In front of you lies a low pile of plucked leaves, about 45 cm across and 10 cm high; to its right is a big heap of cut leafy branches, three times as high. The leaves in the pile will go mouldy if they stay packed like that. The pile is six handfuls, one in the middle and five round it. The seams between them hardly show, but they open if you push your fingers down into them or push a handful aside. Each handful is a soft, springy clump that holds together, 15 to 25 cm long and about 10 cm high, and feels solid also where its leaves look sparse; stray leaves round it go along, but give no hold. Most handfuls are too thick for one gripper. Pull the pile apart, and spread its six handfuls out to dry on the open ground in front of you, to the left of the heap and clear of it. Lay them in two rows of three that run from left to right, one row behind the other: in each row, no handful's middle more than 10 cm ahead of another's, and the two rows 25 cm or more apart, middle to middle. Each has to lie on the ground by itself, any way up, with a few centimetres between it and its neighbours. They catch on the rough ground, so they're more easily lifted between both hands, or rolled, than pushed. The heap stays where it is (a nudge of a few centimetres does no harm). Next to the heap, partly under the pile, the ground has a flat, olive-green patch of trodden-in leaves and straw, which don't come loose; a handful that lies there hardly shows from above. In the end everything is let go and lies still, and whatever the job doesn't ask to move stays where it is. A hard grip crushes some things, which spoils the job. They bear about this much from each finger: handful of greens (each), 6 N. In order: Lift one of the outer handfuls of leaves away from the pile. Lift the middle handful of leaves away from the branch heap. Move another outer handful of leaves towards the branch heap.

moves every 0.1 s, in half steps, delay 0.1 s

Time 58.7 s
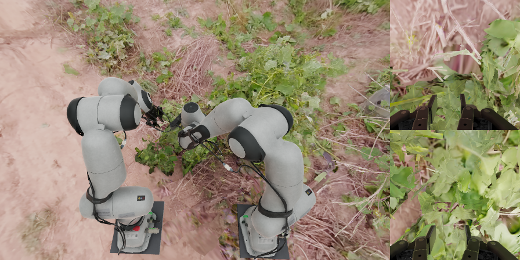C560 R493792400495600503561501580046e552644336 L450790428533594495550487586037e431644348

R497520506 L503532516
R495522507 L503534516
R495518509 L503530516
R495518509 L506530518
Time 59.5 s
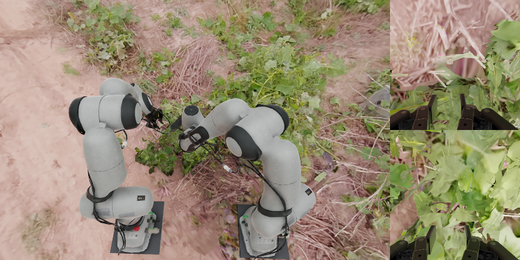C560 R494797400495600503561501579046e550647338 L449794427533594495550487586037e431646350

R493520511 L506530522
R493520509 L506530524
R495524509 L508532523
R495528509 L508534523
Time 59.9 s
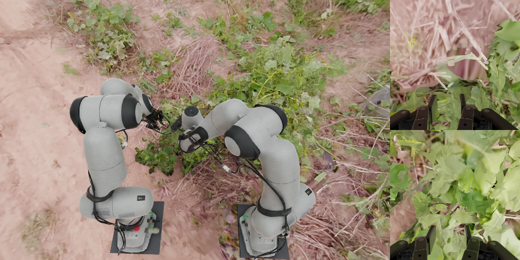C560 R493799400495600503561501579046e549648339 L449796427533594495550487586037e431647351

R495526509 L508530525
R495528509 L506532526
R495532509 L506532526
R495534509 L506532526
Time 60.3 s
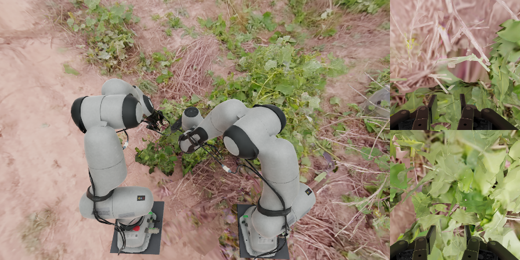C560 R493800400495600503561501579046e549649340 L449798427533594495550487586037e431648352

R497538508 L506534524
R497536506 L506530524
R497538506 L506532524
R495538507 L506532526
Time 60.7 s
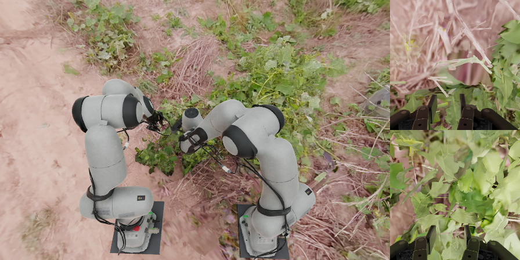C560 R493802400495600503561501579046e548650341 L449801427533594495550487586037e431649353

R493542507 L508532525
R491542509 L508534525
R491534511 L508532523
R493528511 L508532523
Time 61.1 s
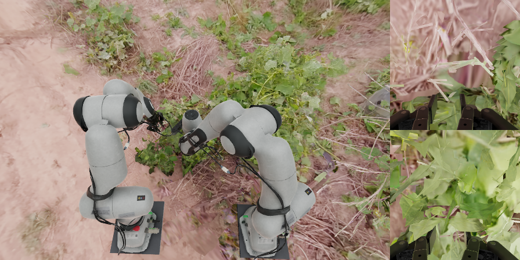C560 R494807400495600502561501579046e547653342 L449803427533594495550487586037e431651354

R493522511 L506532524
R493522511 L506534524
R493526511 L506534524
R495526511 L506532524
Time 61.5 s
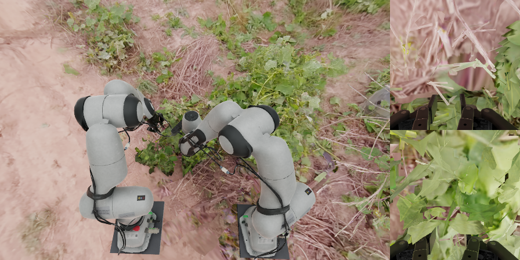C560 R493809400495600502561501579046e546654343 L449805427533594495550487586037e431652355

R495524511 L508528523
R495520511 L508522523
R493516511 L508518523
R493516511 L508518523
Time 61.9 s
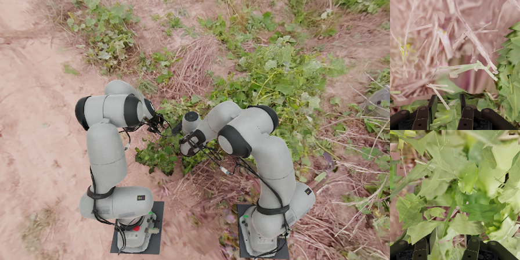C560 R493810400495600502561501579046e546655344 L449806427533594495550487586037e430653356

R493516511 L506518524
R495514509 L506518520
R495510509 L503514514
R495506509 L503508508
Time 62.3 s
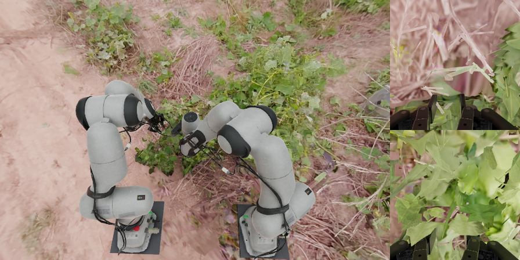C560 R493811400496600503561500579046e545656344 L450808429534594496549486586037e430655357

R495504509
R495504509 L500496500
R495504509 L500494498
R495504509 L500494496
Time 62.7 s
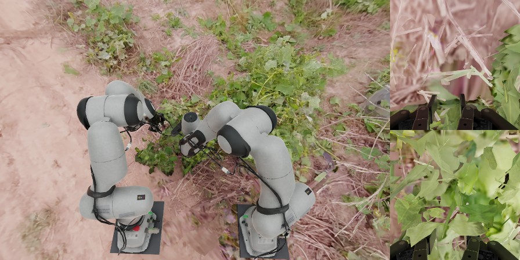C560 R493811400496600503561500579046e545656344 L450809430534594496549486586037e430656359

R495504509 L500494496
R495504509 L500494496
R495504509 L500494496
R495504509 L500494496
R495504509 L500494496
R495504509 L500494496
R495504509 L499496494
R495504509 L499496494
R495504509 L499498492
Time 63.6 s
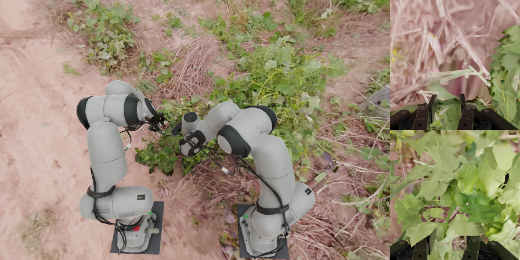C560 R493811400496600503561500579046e545656344 L450809431534594496549485586037e430656358

R495504509 L499500492
R495504509 L499500492
R495504509 L499500494
R495504509
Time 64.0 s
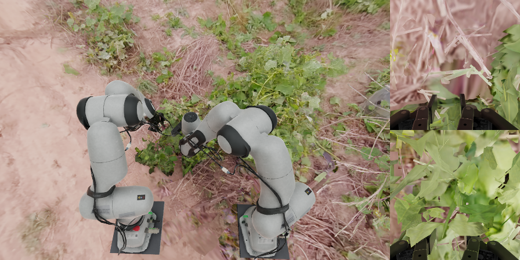C560 R493811400496600503561500579046e545656344 L450809430534594496549486586037e430656358

R495504509
R495504509
R495504509
R495504507 L506500497
R495502507 L510500495
R495502507502500502500 L513500493
R495502507 L519500490
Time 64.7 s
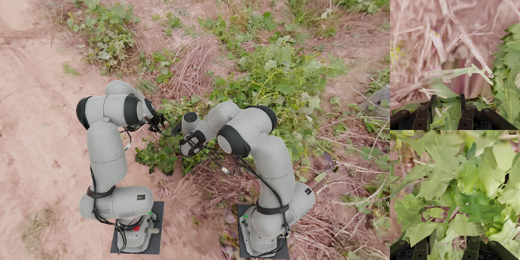C560 R493811400496600503561500579046e545656344 L450808429534594496549486586037e430656358

R497500506 L521500490
R497500506 L521500492
R497500506504500504500 L520500494
R497498506 L520500494
